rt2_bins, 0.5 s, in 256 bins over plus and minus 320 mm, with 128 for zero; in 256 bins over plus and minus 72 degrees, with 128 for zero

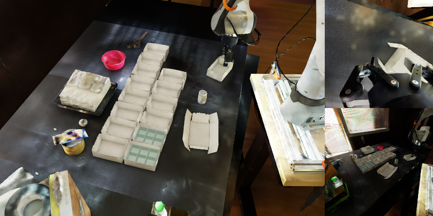R 244 -368 25, 1 3 -100, 8 100 3, 82. Camera 580 717 916, -1 -65 -76, -100 1 0

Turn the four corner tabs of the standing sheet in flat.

0 126 130 130 128 128 139 108
